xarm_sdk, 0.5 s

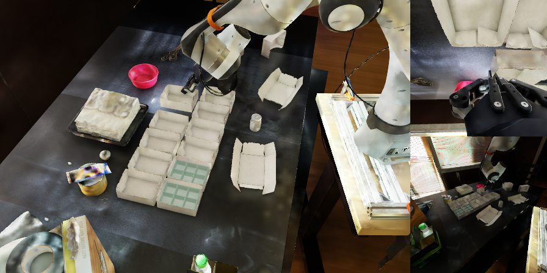R 643 -240 68, 53 -15 -83, 29 96 1, 2. Camera 580 717 916, -1 -65 -76, -100 1 0
arm.set_servo_cartesian([642.7, -240.4, 67.8, 179.0, 33.7, 162.5])
arm.set_gripper_position(22)

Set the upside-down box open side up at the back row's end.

arm.set_servo_cartesian([655.8, -228.6, 35.9, 180.0, 34.5, 164.2])
arm.set_gripper_position(3)
